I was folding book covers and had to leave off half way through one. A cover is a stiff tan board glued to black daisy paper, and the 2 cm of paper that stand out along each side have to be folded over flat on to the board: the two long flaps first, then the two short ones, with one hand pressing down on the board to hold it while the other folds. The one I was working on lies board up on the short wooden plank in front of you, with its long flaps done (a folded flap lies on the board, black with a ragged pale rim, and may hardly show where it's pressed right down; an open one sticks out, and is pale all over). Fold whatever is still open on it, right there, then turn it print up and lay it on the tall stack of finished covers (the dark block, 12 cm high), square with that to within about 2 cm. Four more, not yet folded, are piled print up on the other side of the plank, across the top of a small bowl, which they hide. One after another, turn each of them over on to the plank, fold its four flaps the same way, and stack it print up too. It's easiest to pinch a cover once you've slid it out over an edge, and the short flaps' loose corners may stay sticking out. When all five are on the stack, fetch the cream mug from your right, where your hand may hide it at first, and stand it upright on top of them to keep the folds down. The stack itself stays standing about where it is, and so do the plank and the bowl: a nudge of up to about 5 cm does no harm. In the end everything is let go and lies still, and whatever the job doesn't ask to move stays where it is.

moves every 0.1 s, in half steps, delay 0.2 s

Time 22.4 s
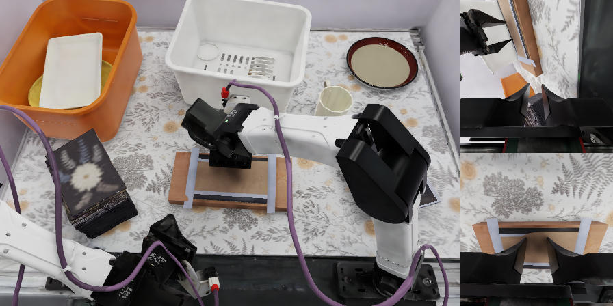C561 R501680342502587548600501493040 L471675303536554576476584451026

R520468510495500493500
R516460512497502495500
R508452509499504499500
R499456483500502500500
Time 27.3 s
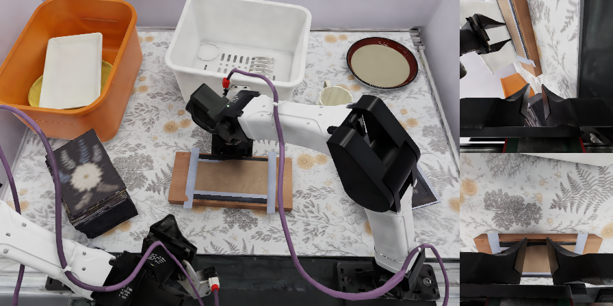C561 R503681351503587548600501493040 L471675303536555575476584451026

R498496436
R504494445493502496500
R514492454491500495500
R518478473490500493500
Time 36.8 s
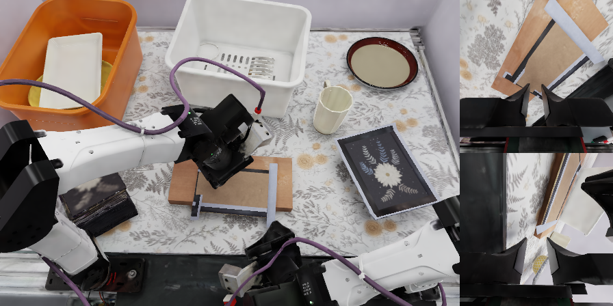C561 R525682300466560572474420554040 L497674329527594521556502417025

R471468563513502512500 L507526495497500497500
R476468554512502511500 L507518495
R481470539509502508500 L508512497
R486474533507502507500 L507510495497502497500
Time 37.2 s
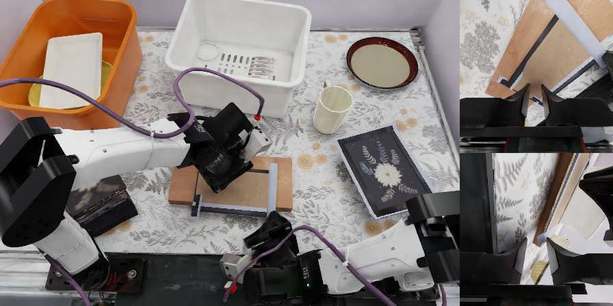C561 R524685309467558574475419553040 L497679329528594521556502417025

R492476527509504505500 L505510494
R496476523509506505500 L504510493
R494474519509506505500 L504510493
R492476515507506507500 L504508493
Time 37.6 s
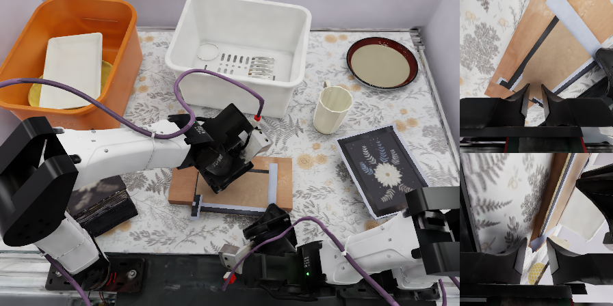C561 R524685312467558574475419553040 L497679329528594521556502417025

R492476512507504507500 L505504494
R491476510507504507500 L505504494
R492474509507504507500 L505504494
R493474510507506507500 L505504494
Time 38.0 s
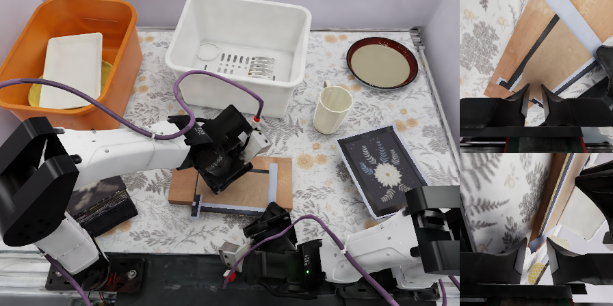C561 R524685312468558574475419553040 L497680329528594521556502417025

R493476510507506507500 L504504496
R493476510507504507500 L503502497
R493476507507504507500
R492478506507504507500
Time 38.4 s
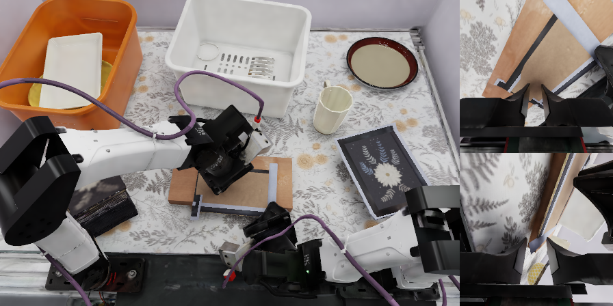C561 R525685313468558575475418552040 L497680328529594520555500417025

R492484503504502504500
R493492502
R496498499
hold
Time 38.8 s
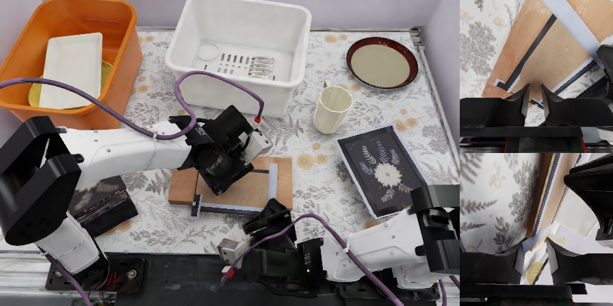C561 R524682314468555577478416550040 L497680328529594519555500417025

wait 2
R500486497 L503510503
R501468496498502496500 L506518505
R491456498500500497500 L504524504
R484452499499496499500 L500524500
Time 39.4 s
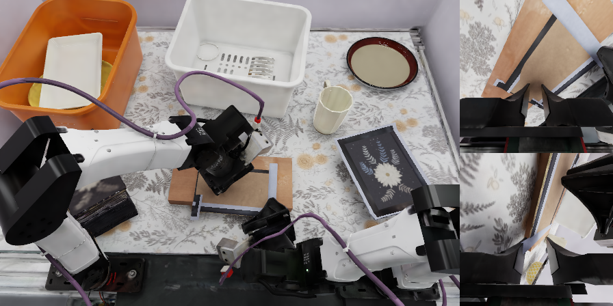C561 R523680314468555577478416550040 L498681328529594519555500417025

R467464513500496506500 L496524499
R449474524500494508500 L493524496499500504500
R448492531499496507500 L493526496
R448508531499498504500 L493526496
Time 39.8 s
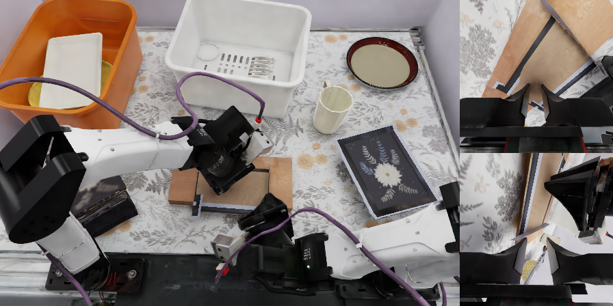C561 R520673315466553578480415549040 L498681329530593520555500417025

R452524521496496504500 L493522496
R455532514495496503500 L491518498
R486546504493496496500 L487514494496500507500
R514556496492496488500 L482512490495500509500
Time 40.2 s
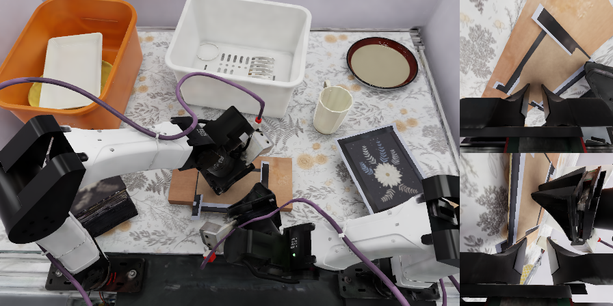C561 R515674320468552579481414548040 L498681329530593520555500417025

R515510495491500495500 L477480487493498510500
R510466495492502503500 L471450485494496513500
R497462470495508530500 L456418456497494516500
R479466446495514560500 L454384435505494512500
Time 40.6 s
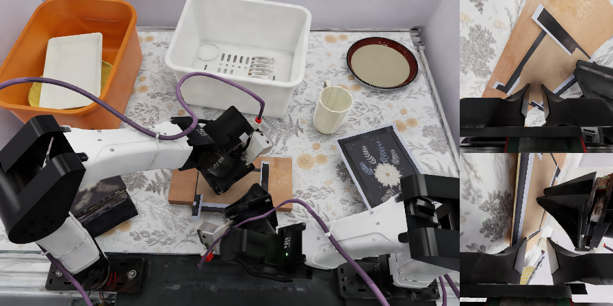C561 R515676320470553579478415548040 L496681328527595518555500417025

R467496423494510567500 L445366408513496506500
R462516407492506563500 L437364390517498505500
R469548432494500543500 L433370386518496500500
R479576457494498522500 L430378389520496499500
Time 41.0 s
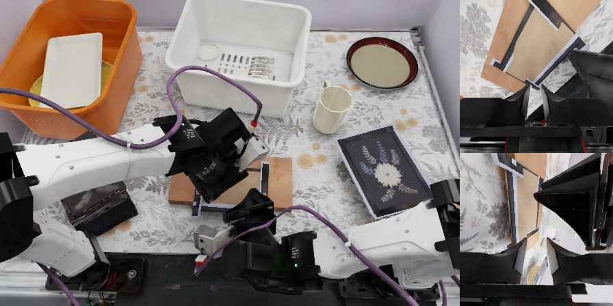C561 R509669311457544579503413550040 L492665315527594520554503416025

R493584499497496503500 L433384395520496496500
R499572526498494496500 L438386402519496490500
R501542538498494496500 L442392408516498485500
R502526542497496497500 L443400417513498482500
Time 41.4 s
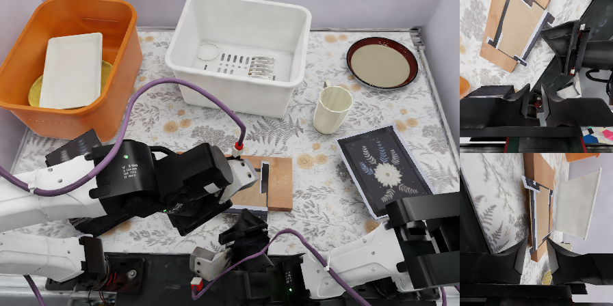C561 R507679307454542578506414550040 L485647295534591525548507412025

R506520532496496496500 L449408425509500481500
R511524523494496495500 L455416430507502480500
R513528512495496493500 L464428438506504481500
R510528504495494493500 L470434446503506481500
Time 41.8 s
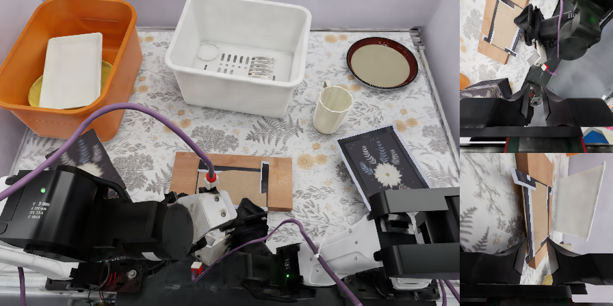C561 R507679314456541580508413549040 L480634278546586523539504408025

R508528497494494495500 L479442460502508483500
R507528495494494495500 L485446468500510482500
R510528495494494495500 L492460488502504486500
R510528495494494495500 L495472503504498490500
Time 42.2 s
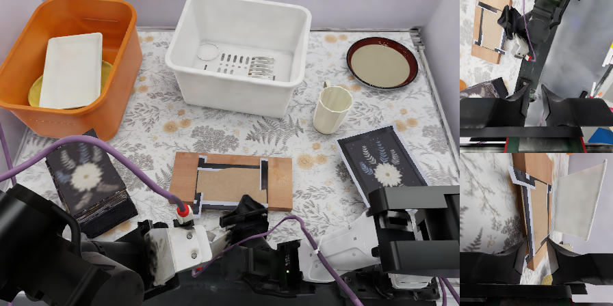C561 R507679315457541580508413549040 L476626267554583515528499404025

R508524497496494496500 L499478516505492491500
R504516498 L500480518505492491500
R499504499 L500478518505492491500
L499478516505494491500
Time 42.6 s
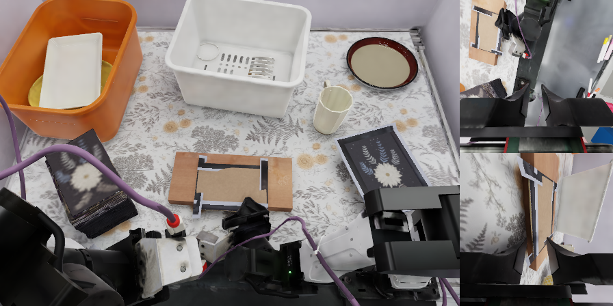C561 R509682315456544578504414551040 L476625265555582514527499404025

L501482514504494493500
L500490508504496496500
L500496506
hold
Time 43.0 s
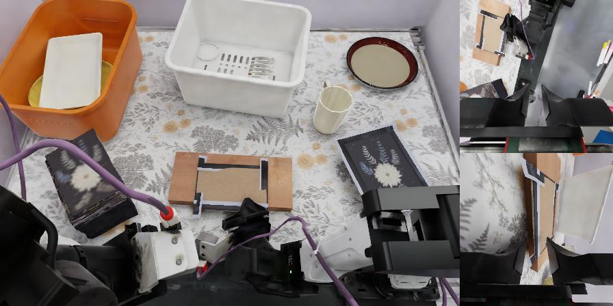C561 R508682314455544578504414551040 L476623267558580517529499404025

hold
hold
hold
hold
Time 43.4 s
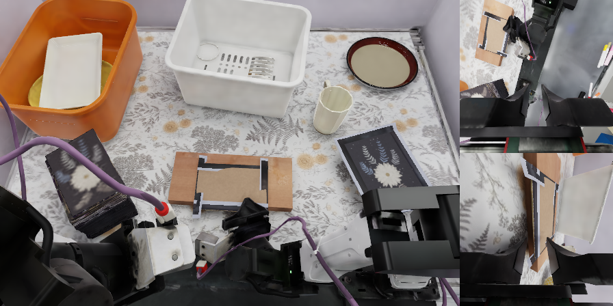C561 R508682314455544578504414551040 L476622268558579518530500405025

hold
R502494504500500500494
R499490507500500500494
R500486508499500499487
R500484508500500497487
R496480504499500499487
R490476502499498499487
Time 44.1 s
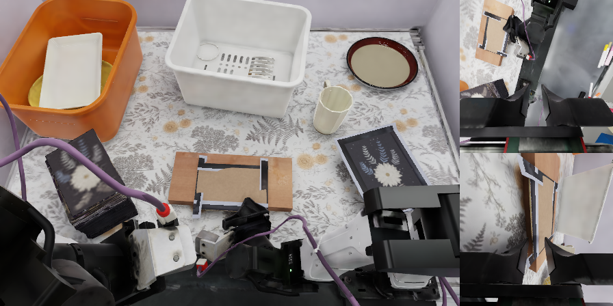C561 R509681316456544578505414551026 L476623268558579518530500405025

R497478500498498496488
R501478501500498492489
R506460505499500489492
R512446508499500486494
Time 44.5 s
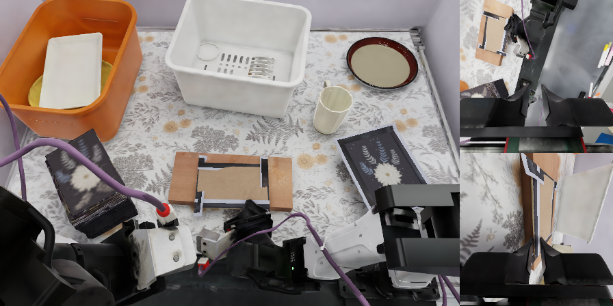C561 R510680316456546577501414551010 L476623268558579518530500405025

R498414511499502499494
R487392515499502510495
R485420508498500509495
R487454502
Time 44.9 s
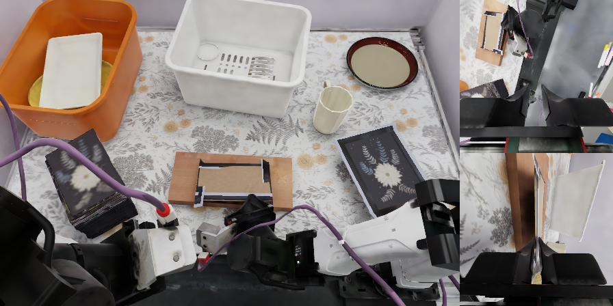C561 R510669317457544579503414550003 L476623268558579518530500405025

R493486499
R496498499
R493494499499498499504
R492490500
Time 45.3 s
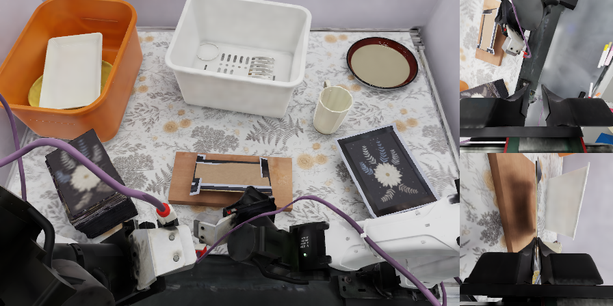C561 R510664318456544578504414551003 L476623268558579518530500405025

R490490502
R493492502
R496496502
hold
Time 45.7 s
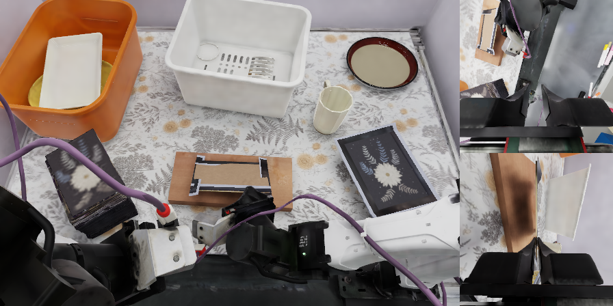C561 R509663318456545578504414552003 L476623268558580518530500405025

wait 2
R477480496478504518500
R456460490457508534500
R424428489435512555500
R410408487422514570500
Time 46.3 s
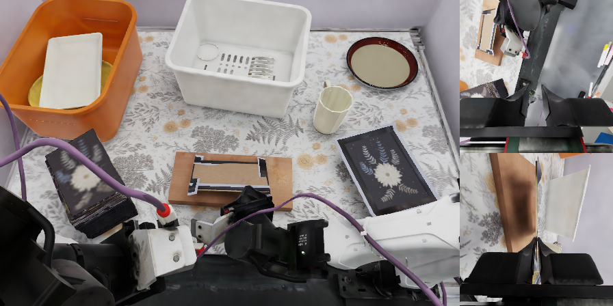C561 R506662318455547575507418556003 L476623268558580518530500405025

R410420484409514572500
R413442481399512568500
R417452476393510563500
R414456474390510560500
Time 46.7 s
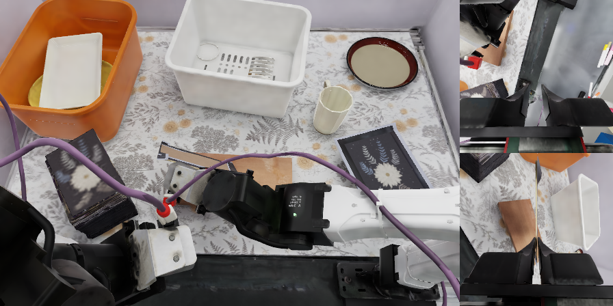C561 R491643320441551562539451578003 L476623267558580518530500405025

R413452471387508557500
R413440471386508559500
R408436474384506555500
R400434477384504552500
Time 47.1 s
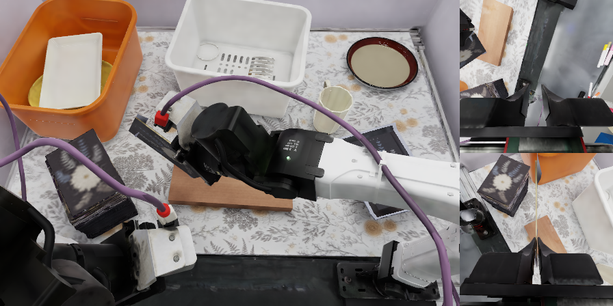C561 R479633323428555542553505585003 L476623267558580518530500405025

R388456478385500542500
R384478480384496533500
R379504483390492527500
R376518489396490523500
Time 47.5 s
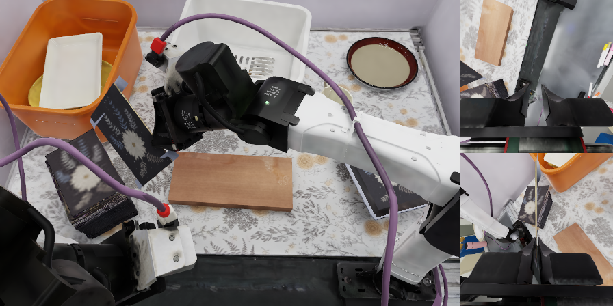C561 R462624326416551520550556566003 L476623267558580518530500405025

R382528494410490519500
R385528499427492518500
R413534492456494517500
R437538484482494514500
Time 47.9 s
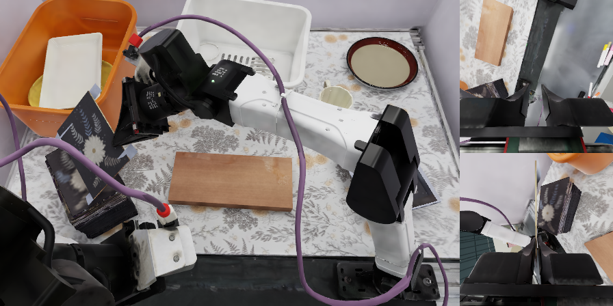C561 R444632328413549498545582535003 L476623267558580518530500405025

R468526479495494512500
R482516478501492511500
R490530475497492506500
R496538472496492502500
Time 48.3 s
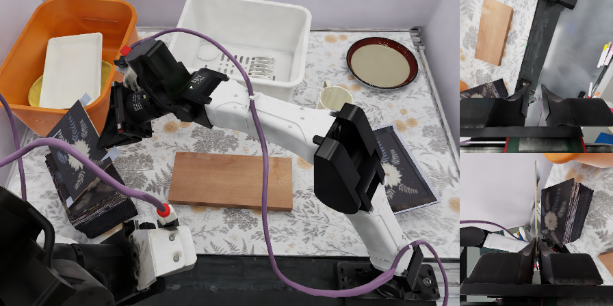C561 R438637330411546496542586529003 L476623267558580518530500405025

R496530472496492502500
R494518471496492502500
R493506472496492504500
R491504474496492504500
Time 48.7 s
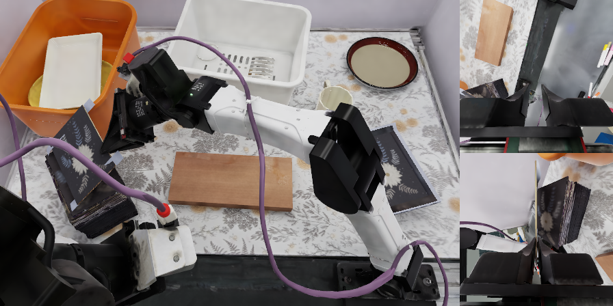C561 R439641330412547495544585529003 L476623267558580518530500405025

R493504472496492504500
R493506472497492503500
R494506473496494502500
R496500480497494503500
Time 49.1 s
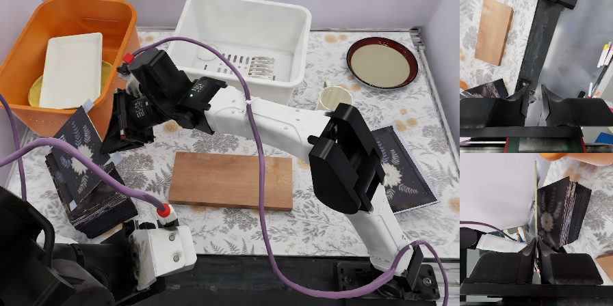C561 R438642329411546494542586529003 L476623267558579518530500405025

R498496493
R501496501
R502496507
R503498505
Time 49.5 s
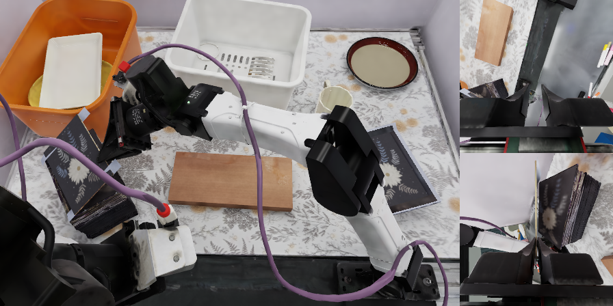C561 R437642326411545491540587529003 L476623267558579518530500405025

R503498505
hold
R501514501508502488530 L500500500500500500510
R501528501514504478530 L500500500500500500510
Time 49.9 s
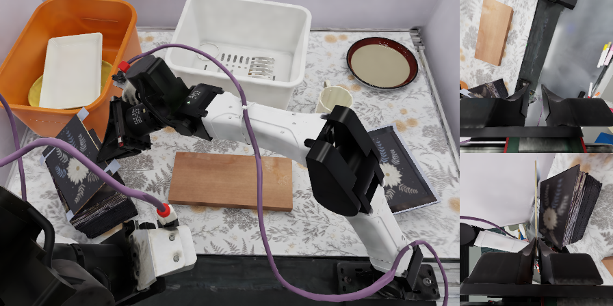C561 R437642326411544491540587529003 L476623267558579518530500405025

R503542505520502472524 L500500500500500500508
R501548511522502472500
R497556506520500475500
R497564503514502475500
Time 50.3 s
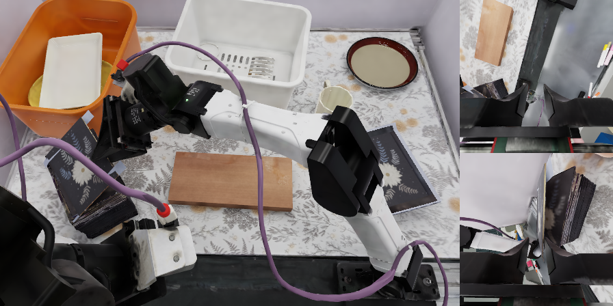C561 R437642326413549494544583534032 L476623267558579518530500405035

R509540508511500485500
R519508515508498497500
R535494524508496500500
R550496528506496500500
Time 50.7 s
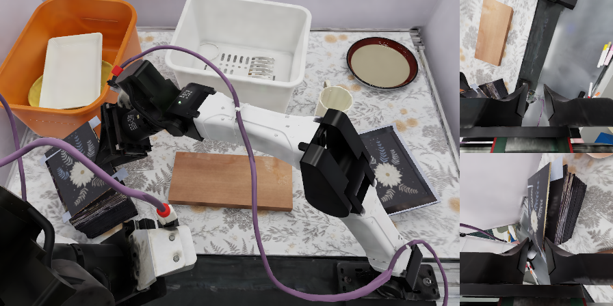C561 R437647326417555495549578538032 L476623267558579518530500405035

R566486543507498498500 L537506498489488488500
R578472551508498500500 L572512497477476474500
R595468544515498495500 L609524517471460463500
R614480532521498489500 L628538534468448461500
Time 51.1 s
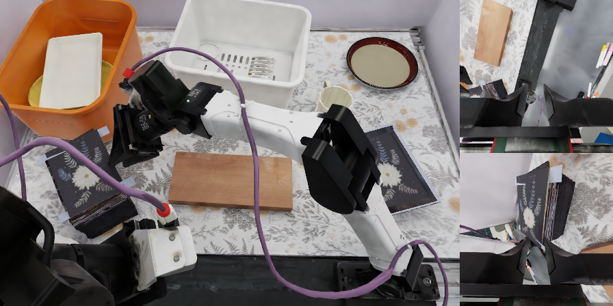C561 R445651331418557495551577537032 L479622267561577517533495406035

R644494516523498480500 L642546549467442459500
R666504509524498476500 L648550554462442458500
R685508512525500474500 L649552561461444457500
R692510516528500474500 L647552564458446454500
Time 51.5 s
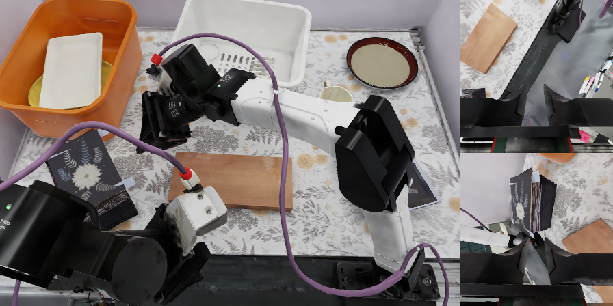C561 R462649334421561499555572543032 L495629276566570527557476421035

R695512519528502474500 L643548566459450450500
R696516517530504473500 L637544569459452447500
R695520513531504474500 L632538572460454443500
R696522509531506474500 L626536575461456441500
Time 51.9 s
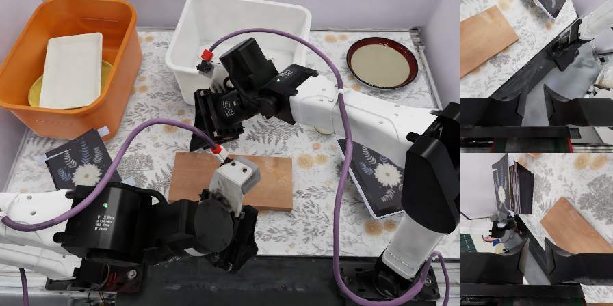C561 R490648337426566509561562549032 L514640287568564535571455445035

R693524503530506478500 L619538574463460443500
R688524499529506480500 L613536574464462441500
R685524494529506480500 L608532575464464441500
R681524490529506480500 L602530575464466438500
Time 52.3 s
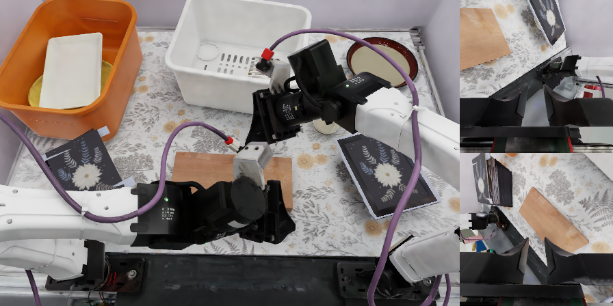C561 R519649339431568525568550553032 L531650299572556541568433471035

R673522486530506478500 L603518576465468434500
R668520483530508478500 L605506578466468430500
R659520484530510478500 L596518578469470435500
R654520487530510478500 L588526579471470439500
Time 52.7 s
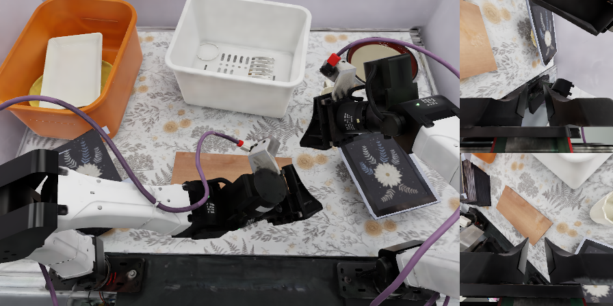C561 R548649341440566545578534553032 L545659310576546546554416494035

R650520494531512477500 L582540568481478459500
R646520502534512474500 L575552557489486474500
R643534502530514476500 L567538539495492488500
R643542502527514476500 L557526529498496496500
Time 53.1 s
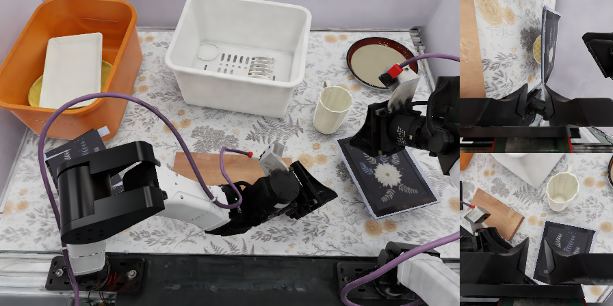C561 R574650342455561565588517545032 L557673319576541550542410511035

R632546497521516479500 L545500522
R620546495517516481500 L538486518501498496500
R578548494511510488500 L528492514
R545552495504506496500 L519502515500498500500
